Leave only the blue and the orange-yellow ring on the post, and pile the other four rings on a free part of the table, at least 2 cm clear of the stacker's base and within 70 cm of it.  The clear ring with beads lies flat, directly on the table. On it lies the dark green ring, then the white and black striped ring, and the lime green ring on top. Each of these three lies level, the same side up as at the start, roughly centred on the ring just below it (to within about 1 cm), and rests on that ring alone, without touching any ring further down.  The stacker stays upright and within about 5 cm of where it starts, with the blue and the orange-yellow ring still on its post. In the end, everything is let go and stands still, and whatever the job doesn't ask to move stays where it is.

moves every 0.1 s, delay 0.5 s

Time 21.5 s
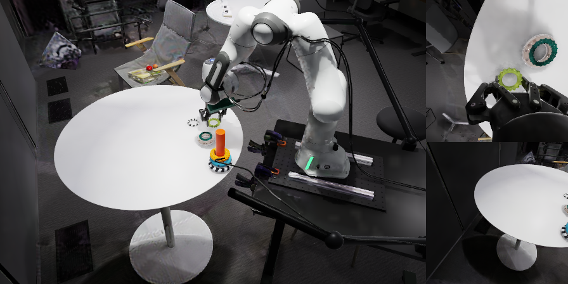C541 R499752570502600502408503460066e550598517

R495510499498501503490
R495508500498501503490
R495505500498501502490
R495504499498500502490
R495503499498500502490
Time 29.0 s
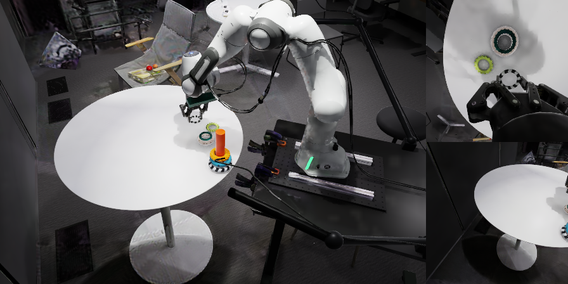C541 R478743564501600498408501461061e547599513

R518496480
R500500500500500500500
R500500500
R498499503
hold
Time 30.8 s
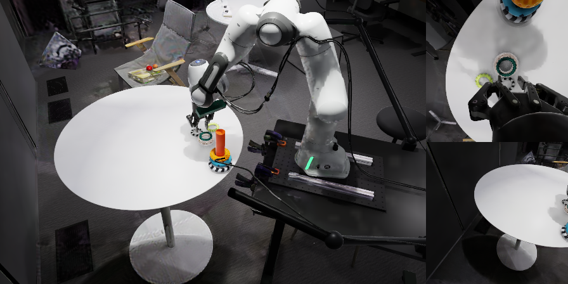C541 R484745552502600499417501444060e551595510

R489506512500474501507
R491511510500479501508
R493517507500483501500
R495515504500489501500
R495517502500492501500
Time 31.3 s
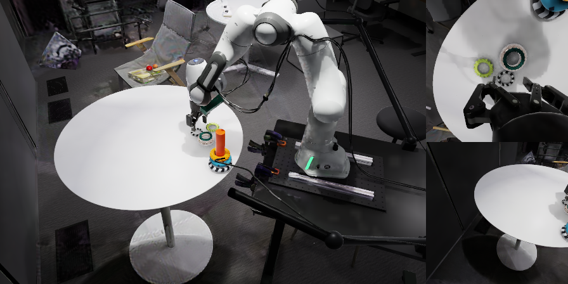C541 R480746558501600500441500419080e549598514

R494516502501495501500
R494515502501496502500
R494513502501497502500
R495512502501497503500
R495511503501497503500
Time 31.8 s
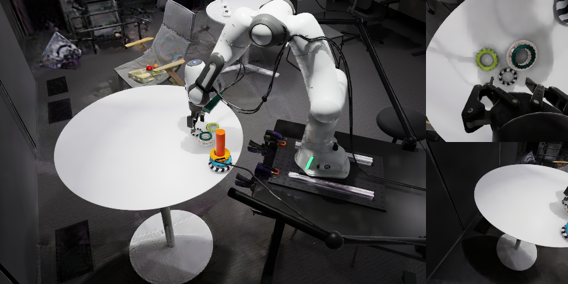C541 R480751560502600499455500411088e547601518

R495510503501497503500
R495509503501497503500
R494507502501497503500
R494505502501497502500
R494503501501497502500
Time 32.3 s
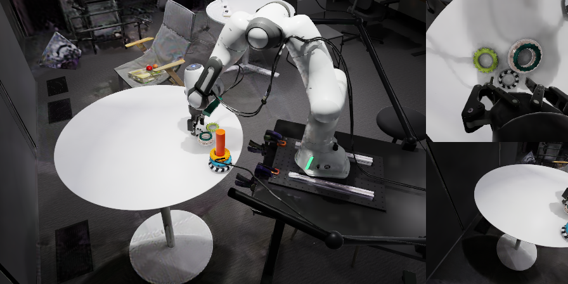C541 R479755560503600499456500410088e545604519

R495502501501497503500
R495501501501497502500
R496501501501497502500
R496501501501498502500
R496501501501498502500
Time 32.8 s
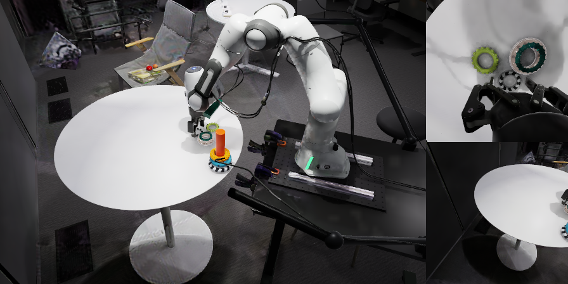C541 R479757560503600499457500410088e544606520

R498501501
hold
hold
hold
hold
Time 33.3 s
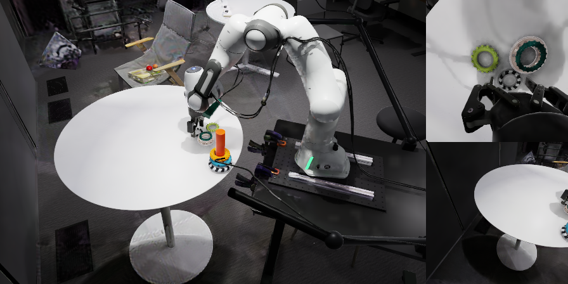C541 R478758561502600499458500409088e544606520

hold
hold
hold
R501498498500500500460
R500498497500500500460
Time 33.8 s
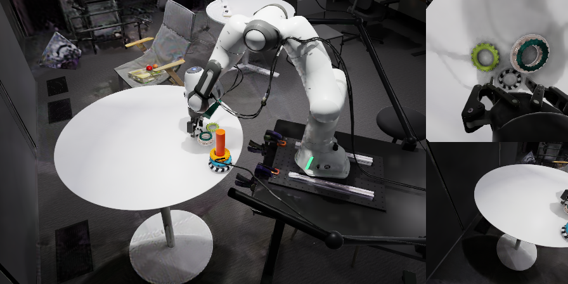C541 R478758561501600500459500409088e544606520

R501498497500500500460
R501498498500500500465
R501498498500500500475
R502495498500501500479
R502488498500501500479
R502481498500501500479
R504465497
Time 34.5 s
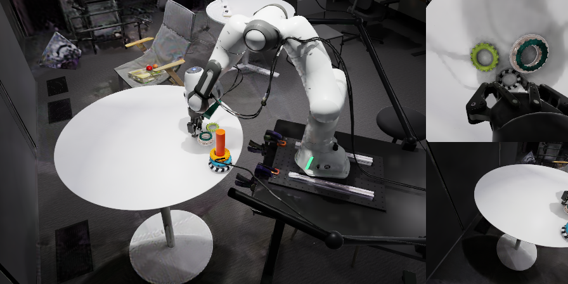C541 R477758560500600500459500409061e544606520

R506451495
R518447483
R530448472
R538462464
R540476461500501497490
R535486467500502497490
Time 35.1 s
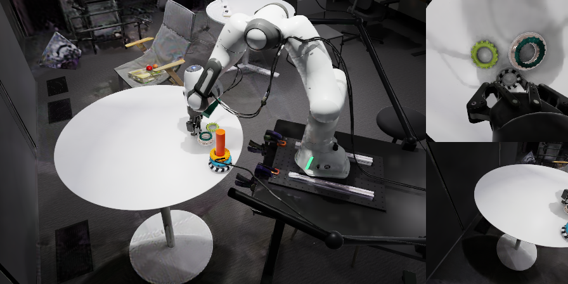C541 R476753561499600500459500409061e546603519

R529495474501502498490
R523500481501503499490
R518501486502503499490
R513503491501503499490
R508503494
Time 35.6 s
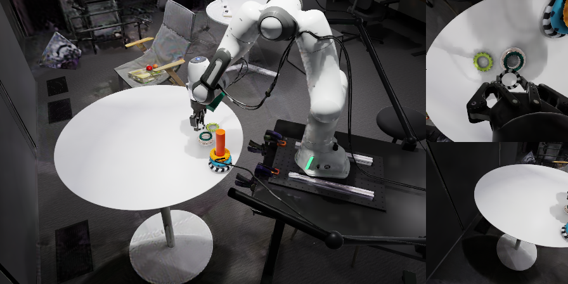C541 R483742551499600499461498408061e554594514

R505503496
R503502497
R502504497
R501507497
R501509498
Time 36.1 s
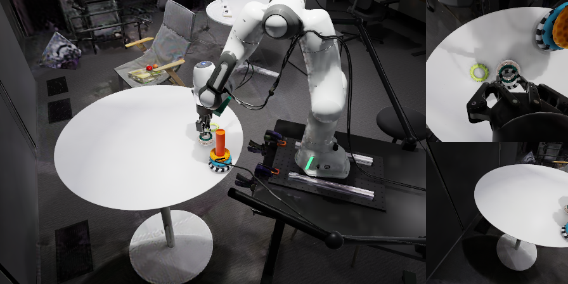C541 R489745547500600499461499408061e556592512

R501508497
R500506498
R500503498
R499501498
R499501498
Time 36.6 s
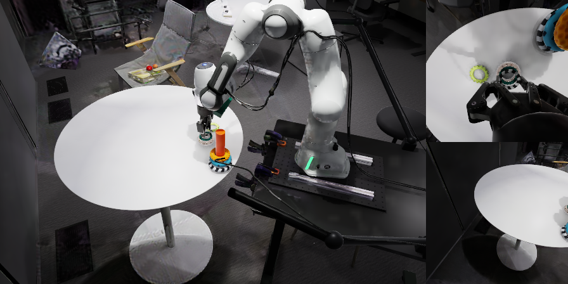C541 R489746547500600499461499408061e555592512

R499500498
R499500498
R499500498
hold
hold
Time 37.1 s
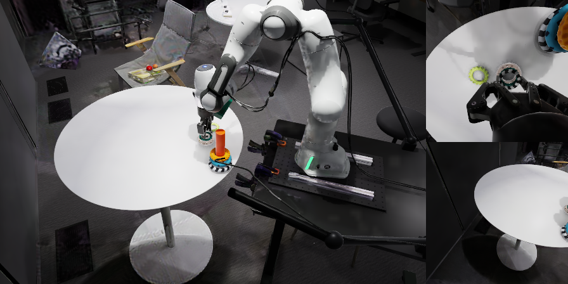C541 R490747547501600499460499408061e555593513

R501500502
R501500503
R501500502
R501501501
hold
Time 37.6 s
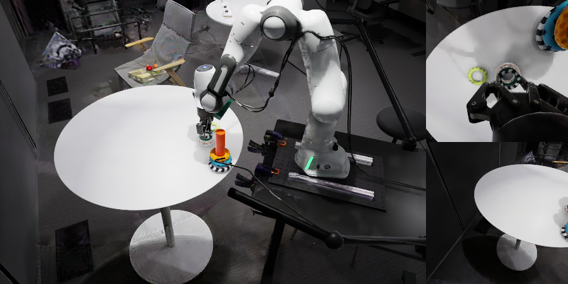C541 R489747545501600499458499409061e554593512

hold
hold
hold
hold
R499502501
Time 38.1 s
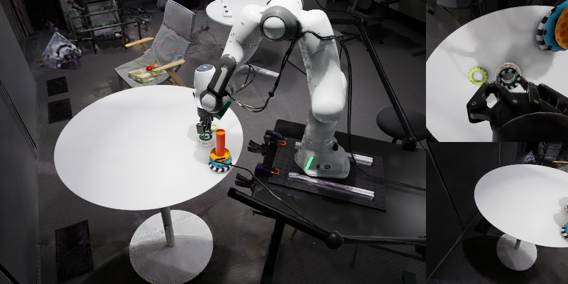C541 R490748546501600500458500409061e554593512

R498505501
R498505501500500500528
R498504501500500500528
R497503501500500500527
R497501501500500501519
R497493501500500501509
R497486500
R500480505500504500500
R504474509500509500500
R509476515499517499500
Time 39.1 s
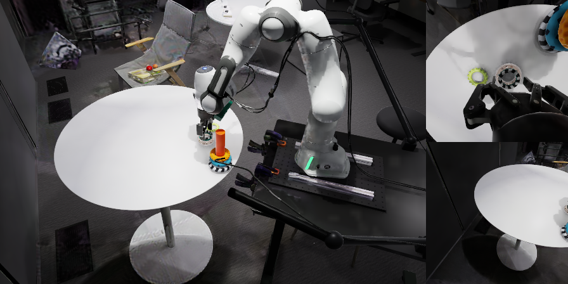C541 R490749546501600500458500409088e554594512

R513480519498522499500
R515486521498525499500
R516490521498527499500
R515493520497528499500
R513493519497528499500
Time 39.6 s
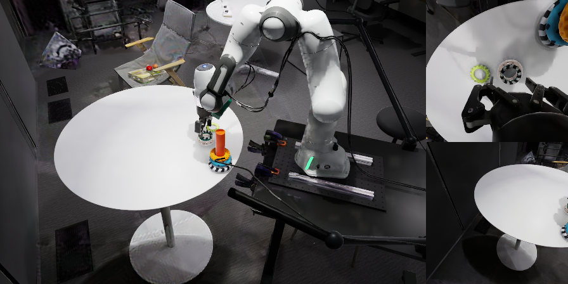C541 R489746550499600502452501412088e554593512

R512494519497528499500
R511495519497528499500
R510500518497526499500
R509504517497525499500
R506516511497519499500
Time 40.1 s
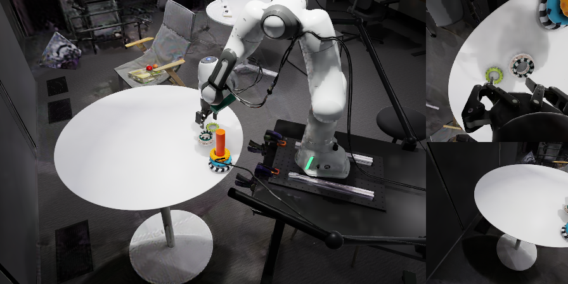C541 R494743560499600502427501432088e556592513

R504525506497513499500
R502529502497509499500
R499523502498506500500
R497520501498504501500
R496517500498503501500
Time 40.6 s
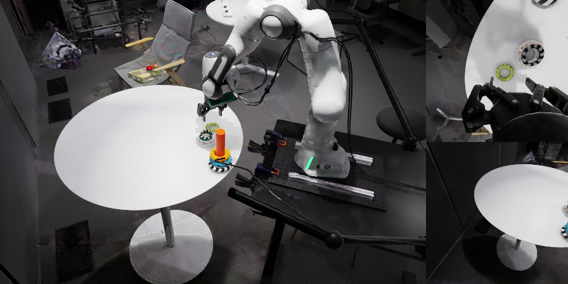C541 R498743569500600502410501457088e556593515

R496515499498503501500
R496514499498502501500
R496511499498502502500
R497511498498502502500
R497511499498502502500
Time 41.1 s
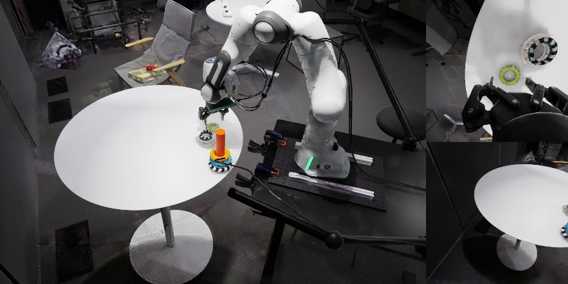C541 R499751570502600502407502463088e551597517

R497511499498502501500
R497509499
R497506498
R497504498498501502500
R497502498498501502500
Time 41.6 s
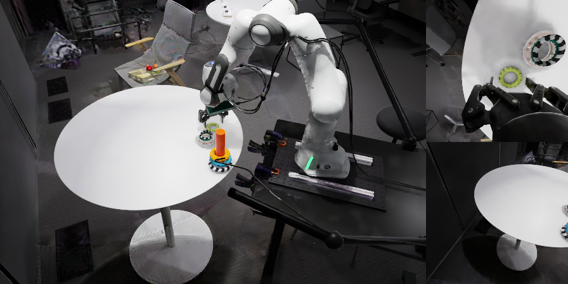C541 R499755570502600502407502464088e549600518

R497502498498501502500
R498501498498501502500
R498501498
hold
hold
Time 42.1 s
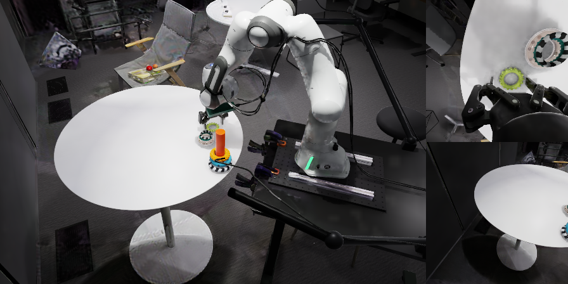C541 R499757570502600502407502464088e548601519

hold
hold
hold
hold
hold
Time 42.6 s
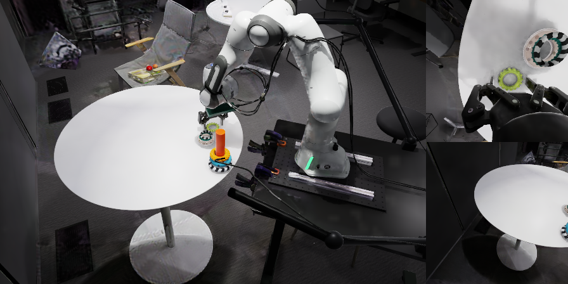C541 R498757570500600500406500465088e548601520

R500501499500500500460
R499502499500500500460
R499502499500500500461
R499502499500500500471
R500501500500500500480
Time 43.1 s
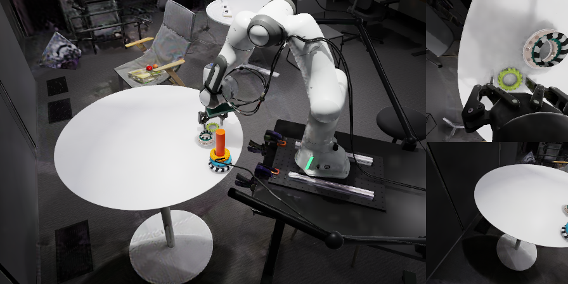C541 R498757569500600500406500465088e548601520

R500501500500500499480
R500494500500500499480
R500487500
R500473498
R501458497
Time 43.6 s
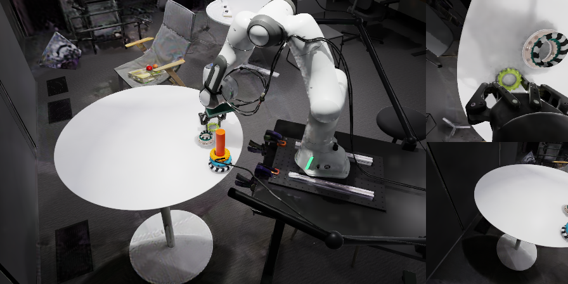C541 R497757569500600500406500465066e548601520

R500446485
R499438474
R499450459
R501465449
R505480455499502497490
R507489458500502497490
R507493465500502497490
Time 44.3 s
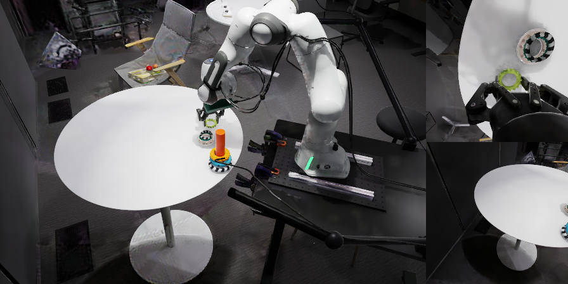C541 R494748569499600501407499464066e551597516

R507493473500502497490
R506494477
R506495480
R506496483
R507499487
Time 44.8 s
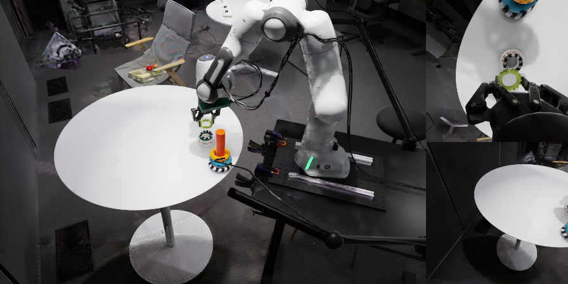C541 R489742554499600499407498463066e555591509

R507501491
R507503495
R507502497
R506504498
R506506498
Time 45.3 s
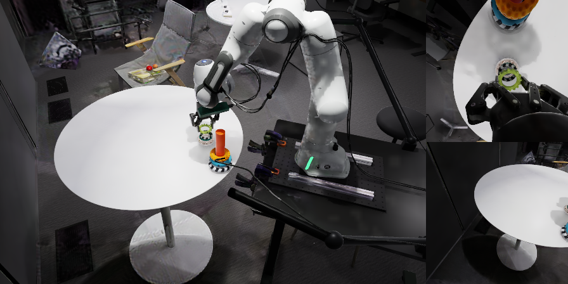C541 R489743547500600498407499463066e555591507

R505507498
R505506498
R504504498
R504501499
R503499499
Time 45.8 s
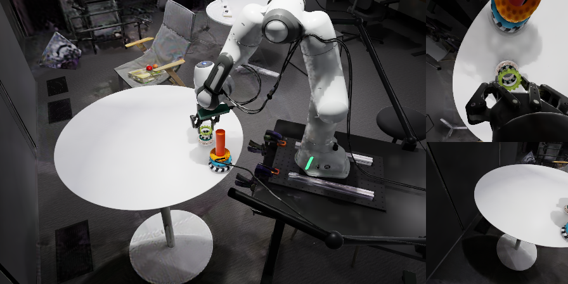C541 R489744546500600499407499463066e554592506

R503498499
R503498499
R503498499
R503498499
R503498499
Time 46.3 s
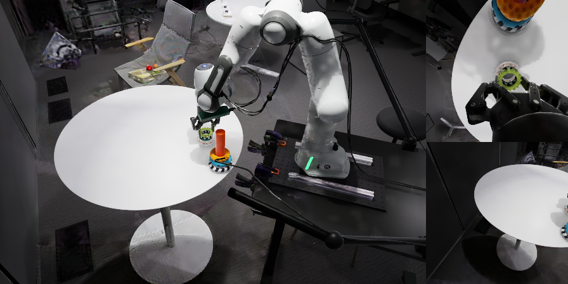C541 R490746546500600499407500463066e553593507

R503498500
R502497500
R502497500
R501497500
R501497499
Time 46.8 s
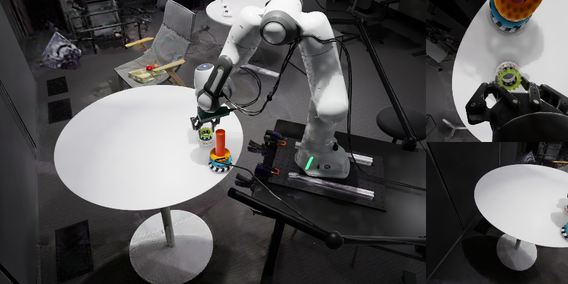C541 R490746546500600499406500465066e553593507

R501498499
hold
hold
hold
hold
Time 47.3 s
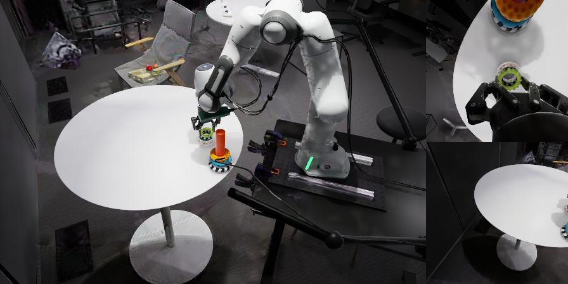C541 R490746546501600500406501465066e553592507

hold
R498500500
R498501499
R498501499500500500522
R498501500500500500522
R498501500501500500522
R498501501501500500514
R498495501
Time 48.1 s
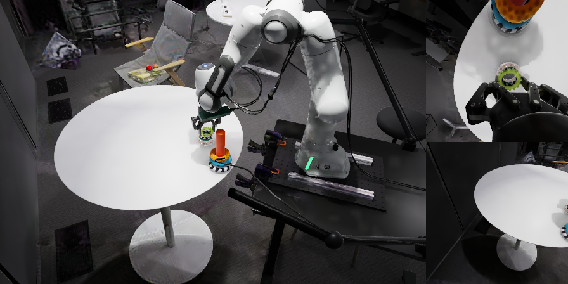C541 R491746546501600499406500465066e554592507

R498489500
R498475501
R499462501
R501452503
R502447503
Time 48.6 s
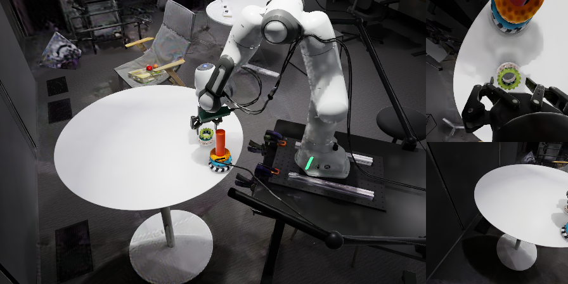C541 R490746546501600500406500465089e555591506

R502451504
R502458504
R503470502
R502480501
R502489499
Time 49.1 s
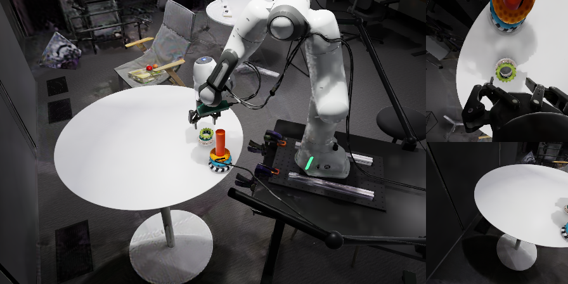C541 R488734548499600501407500465088e560588505

R501496498
R501499498
R501500498
R501499498
hold
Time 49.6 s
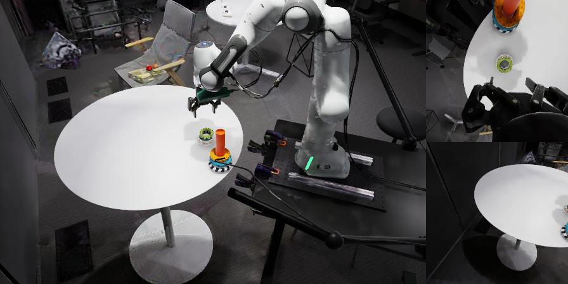C541 R488722550498600501406499465088e569583505

hold
R498499500
R498499501
R498500501
hold
R500502501
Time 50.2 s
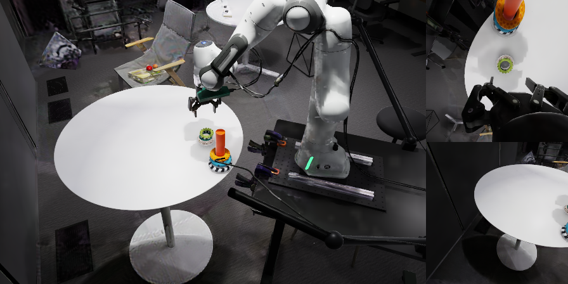C541 R489722549500600500406500465088e570583504

R500502501
R500502501
R500502501
R500502501
R500502501
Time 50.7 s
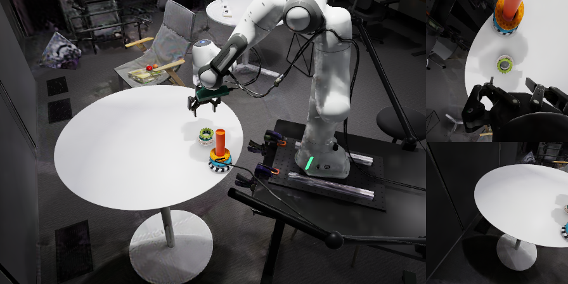C541 R489722549501600500406501465088e569583504

hold
hold
hold
hold
hold
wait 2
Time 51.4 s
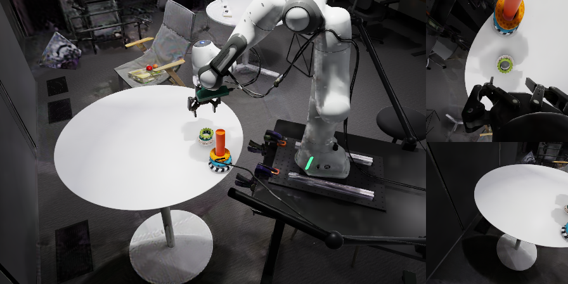C541 R489722549501600500406501465088e569583504

done
